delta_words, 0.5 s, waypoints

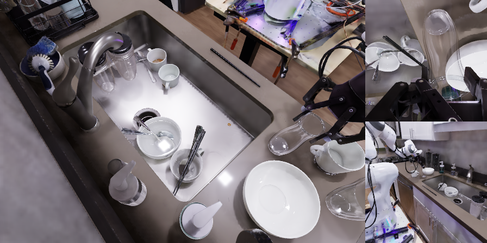R 273 395 187, -45 88 -15, 40 5 -91, 53. Camera 536, 0 89 46, 100 0 0

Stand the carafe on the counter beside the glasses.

R right 6 down 1 near 8 tipnear 2 cw 1 tipright 2 close 40
